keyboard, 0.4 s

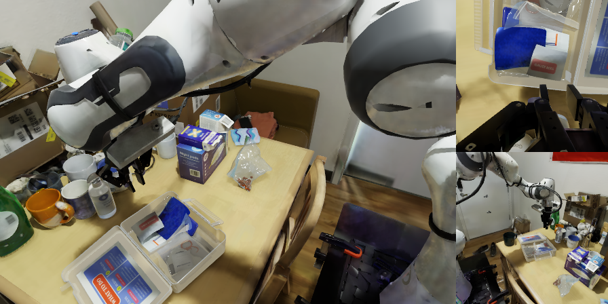R -221 466 495, 6 100 7, -62 9 -78, 27. Camera 673, 0 60 80, 100 0 0

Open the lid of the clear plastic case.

> a38 f35 s96 e3 l1
